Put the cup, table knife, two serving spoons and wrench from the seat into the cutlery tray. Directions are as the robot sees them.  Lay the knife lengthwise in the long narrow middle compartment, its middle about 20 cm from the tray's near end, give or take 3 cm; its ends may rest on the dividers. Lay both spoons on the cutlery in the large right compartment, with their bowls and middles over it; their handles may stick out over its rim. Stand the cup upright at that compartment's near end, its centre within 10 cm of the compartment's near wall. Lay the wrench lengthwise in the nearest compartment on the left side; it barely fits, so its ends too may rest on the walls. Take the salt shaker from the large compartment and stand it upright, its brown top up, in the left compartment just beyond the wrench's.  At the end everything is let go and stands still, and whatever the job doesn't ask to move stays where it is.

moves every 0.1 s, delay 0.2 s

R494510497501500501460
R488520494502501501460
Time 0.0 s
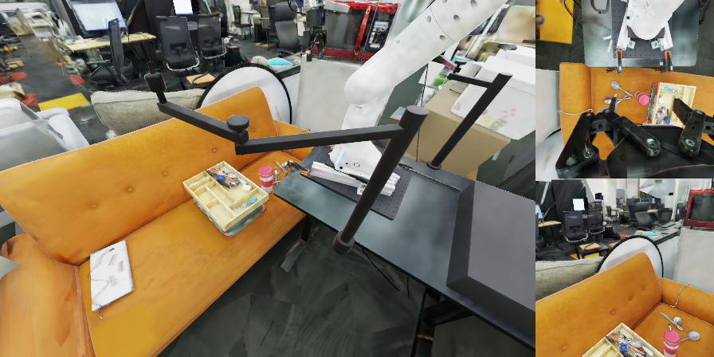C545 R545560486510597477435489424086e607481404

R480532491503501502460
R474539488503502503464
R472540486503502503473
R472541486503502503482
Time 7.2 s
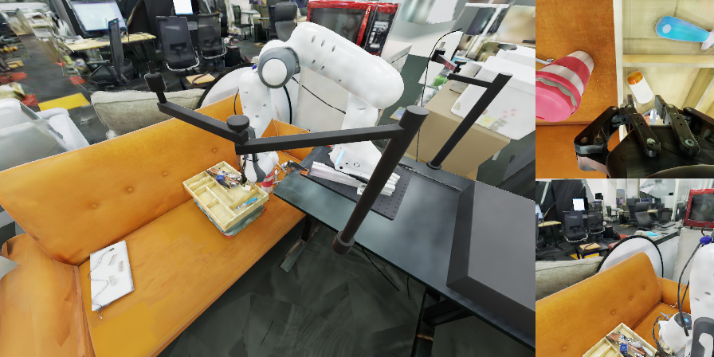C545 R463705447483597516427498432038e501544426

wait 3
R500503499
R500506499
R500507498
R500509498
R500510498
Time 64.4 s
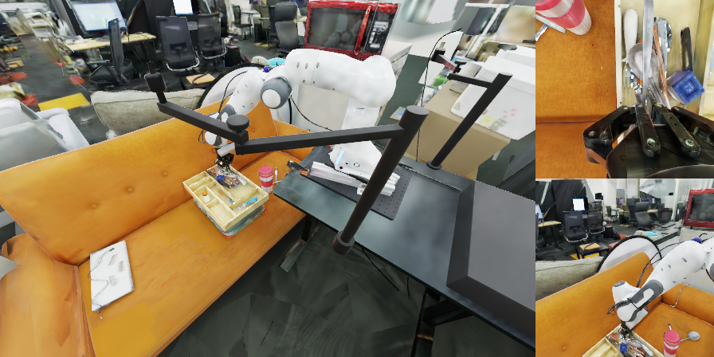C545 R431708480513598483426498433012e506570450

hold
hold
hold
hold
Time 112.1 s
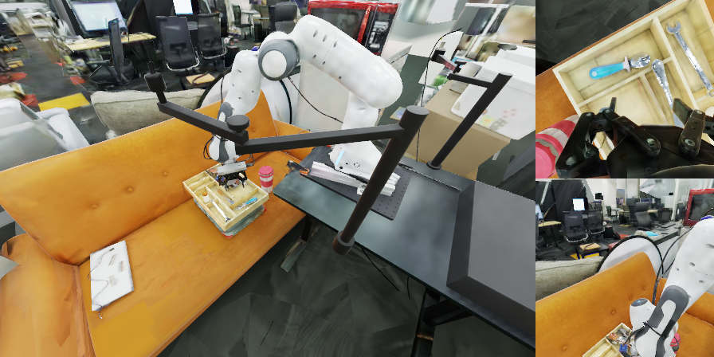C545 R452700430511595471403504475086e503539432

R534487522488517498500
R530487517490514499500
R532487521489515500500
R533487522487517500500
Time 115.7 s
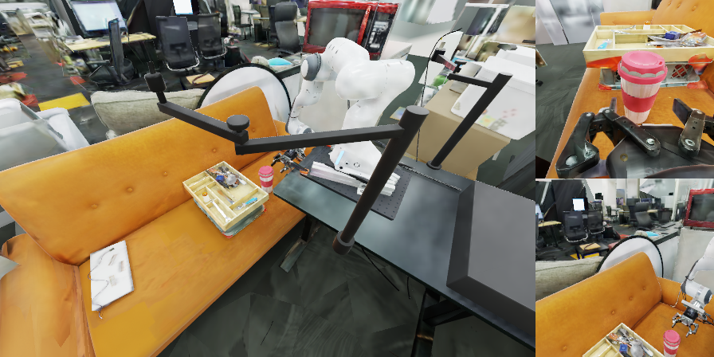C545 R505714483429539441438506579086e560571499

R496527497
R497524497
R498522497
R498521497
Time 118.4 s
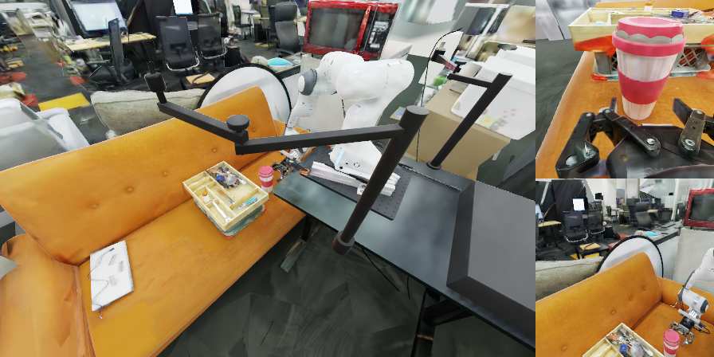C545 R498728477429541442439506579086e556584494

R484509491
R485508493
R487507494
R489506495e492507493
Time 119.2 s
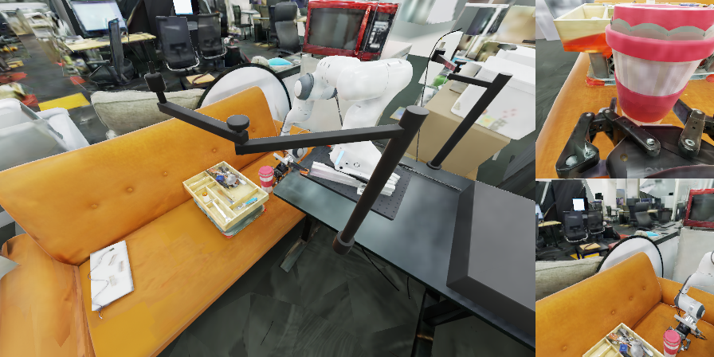C545 R492732472429541443440506580086e552588491

R494504496
R496503497
R497502499
R498501500
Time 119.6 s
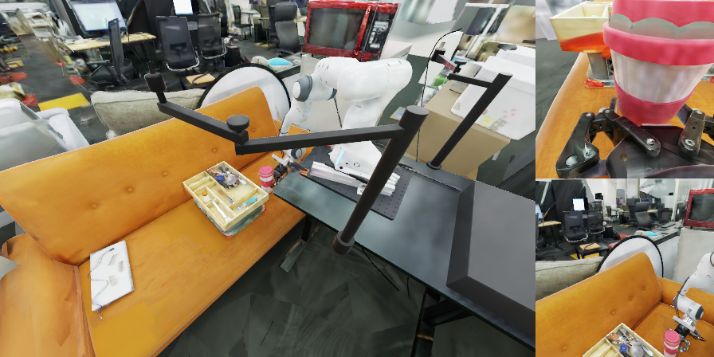C545 R490733470429541442439506579086e551589490

R498501500
R498500500
R498500500
R498500499
R498500499
R498499499
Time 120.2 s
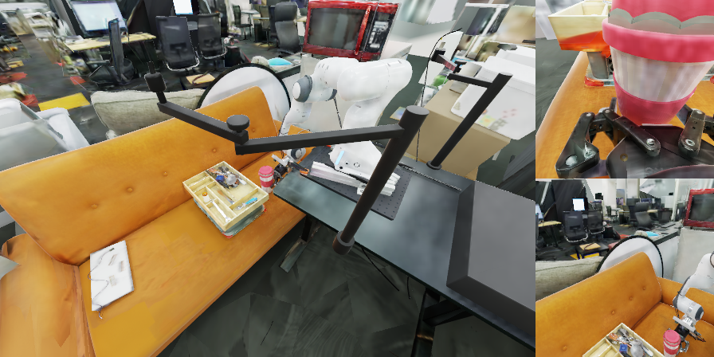C545 R490733470429541443439506579086e550589490

R498499500
hold
hold
hold
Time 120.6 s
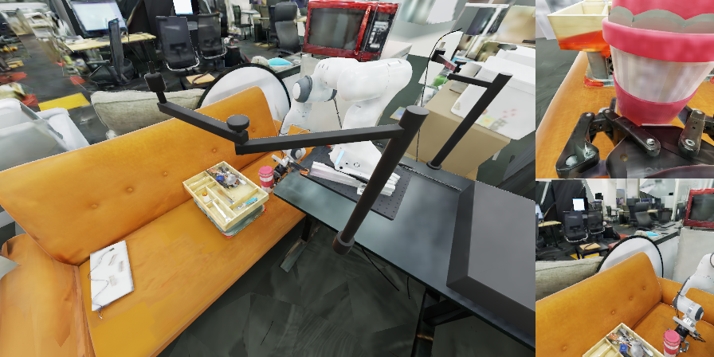C545 R489733470429541443439505579086e551590490

hold
hold
R500499500499501500460
R500499500499501500460
R500499500499501500460
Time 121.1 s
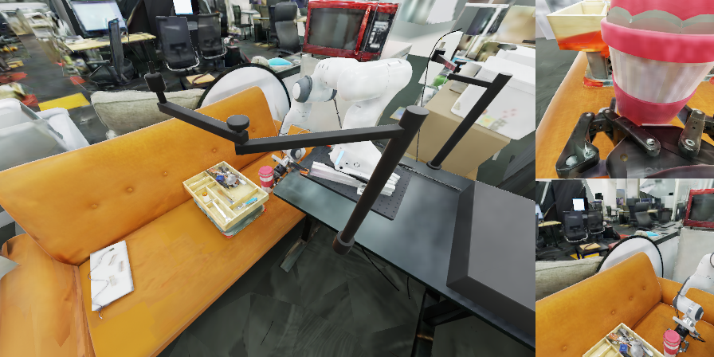C545 R489733470429541443439505579083e550590490

R501499500499501500460
R501499500499500500460
R501499500499500500460
hold
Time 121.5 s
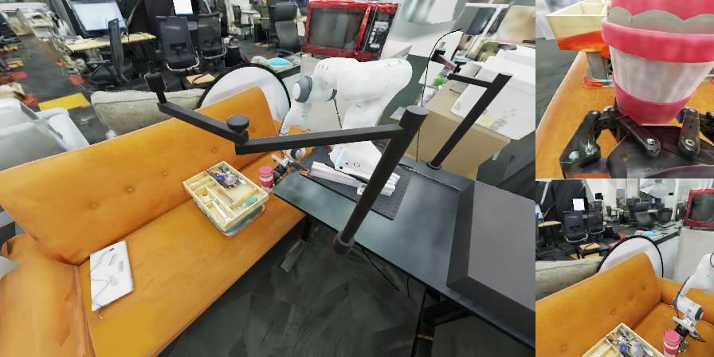C545 R489733470429541443439505579076e551589490

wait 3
R500488500
R500477500
R499456499
R499436499
R496420496
R495412491
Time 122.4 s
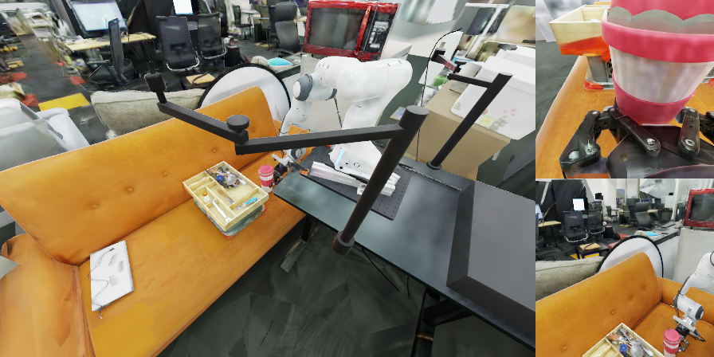C545 R489730470428540443440506580076e551586491

R499430489
R497433482503499498490
R494435477504499497490
R486433470504499497490e487424495
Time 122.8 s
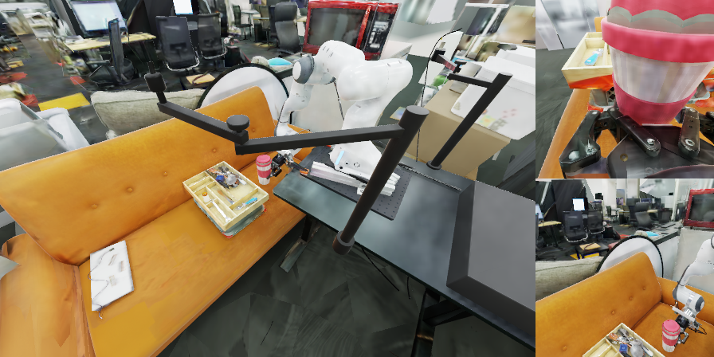C545 R485711471427537442440507580076e549569496

R480430465504498497490
R475435460505497497490
R471442454505496496490
R471458453505496496490
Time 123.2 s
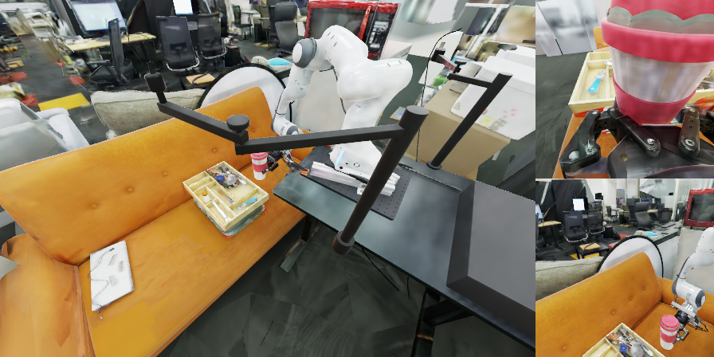C545 R477694464425536444442507581076e547554496

R474471455505496496490
R476482459505496496490
R478496462505497497490
R478507465505497497490
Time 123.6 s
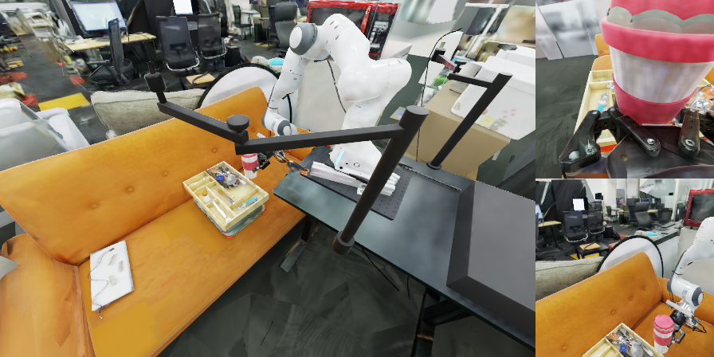C545 R464681451427536443441508580076e541543491

R479514467505498498490
R485527474505498498490
R490535481505498498490
R494538488504498498490
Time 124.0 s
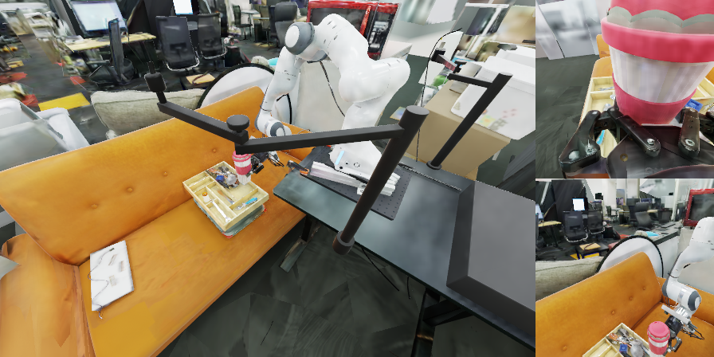C545 R458681443427537442440508580076e536544488

R496536493504499499490
R498531495504499499490
R500527497505498499490
R501523497505498498490
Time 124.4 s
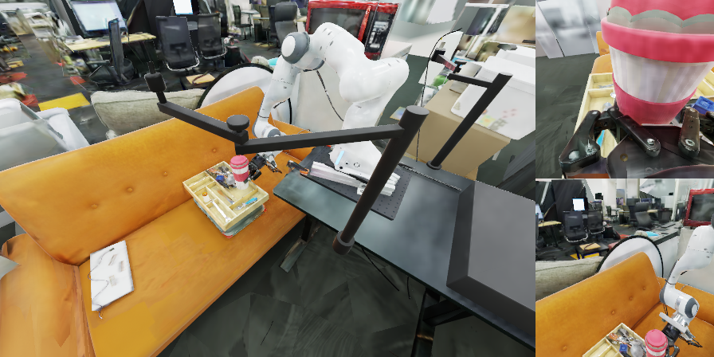C545 R455689439427537442441508580076e533552487

R502520497505497498490
R502518497505497498490
R503517496505497498490
R504517496505497498490
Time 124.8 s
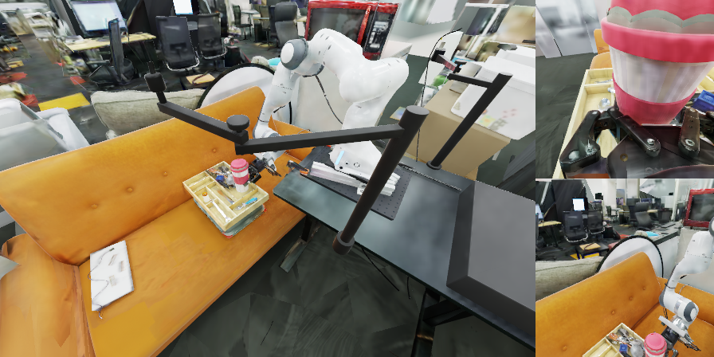C545 R454694439427537443441508581076e533557487

R504515496504497498490
R504512496504497498490
R504509497504497498490
R504507497504497498490
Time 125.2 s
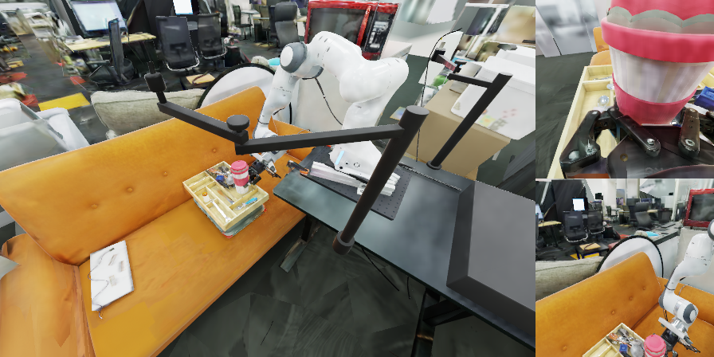C545 R454697439427538443442508581076e532560487

R504506497504496498490
R504505496504496498490
R504504496504497499490
R503502497503497499490
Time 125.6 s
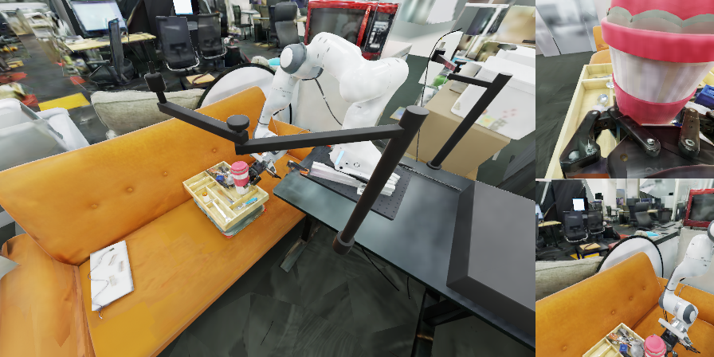C545 R455698438427539443441507581076e532560486

R502500499e494495496
R501499501
R501497502
R500496502
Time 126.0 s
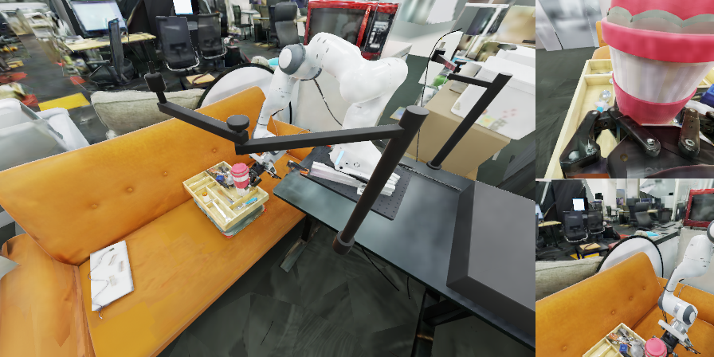C545 R455700437429541442439506579076e530560485

R499496502
R500497500
R501497499
R501498498
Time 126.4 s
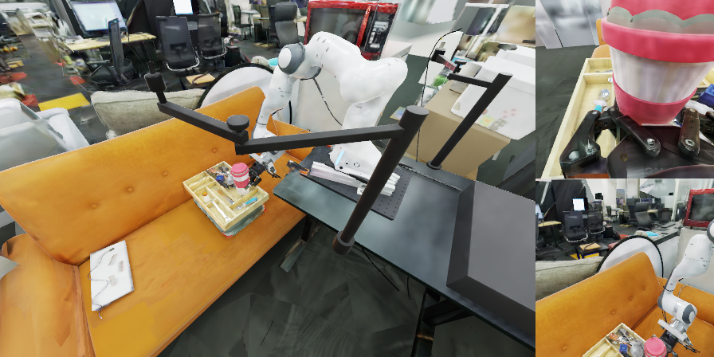C545 R455700438429541443439505579076e530560485

R501498498
R501498498
R500498499
hold
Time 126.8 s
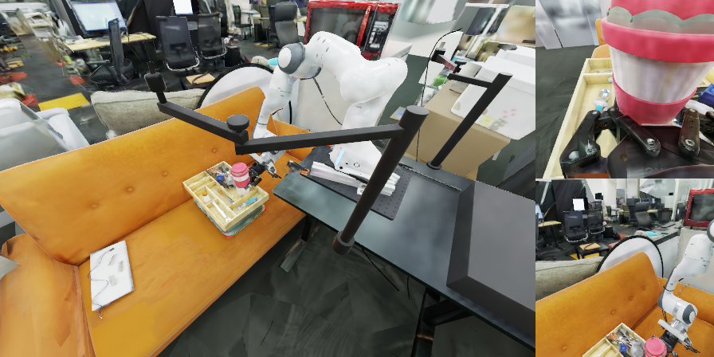C545 R455700438429541443439505579076e530559485

hold
hold
hold
hold
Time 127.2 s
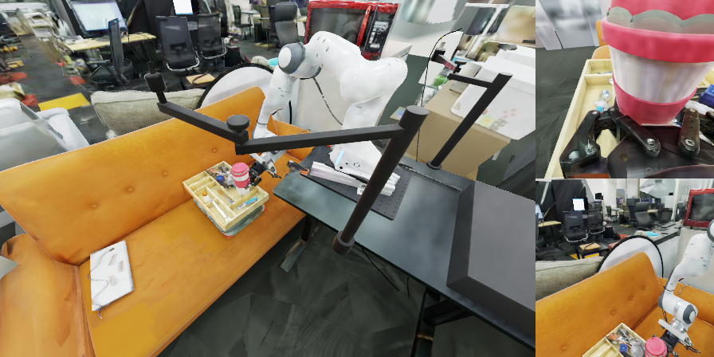C545 R455699438429541443439505579076e530559485

R500503500
R500506500
R500506500
R500508499
R499511499
R498510499
R498512500
